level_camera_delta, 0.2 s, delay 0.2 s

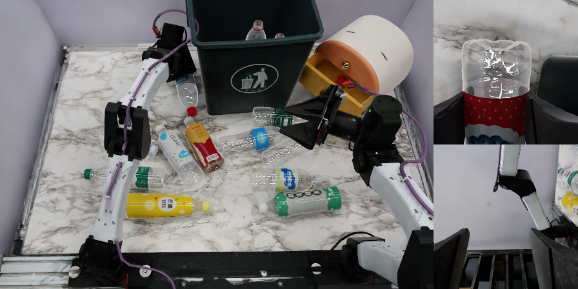R 162 682 442, -90 2 43, -1 100 -7, 71. L -114 940 796, 7 75 65, 93 -29 23, 53. Camera 974, 0 87 48, 100 0 0

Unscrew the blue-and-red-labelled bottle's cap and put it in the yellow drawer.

R451503505489494507500 L480410442502495498485
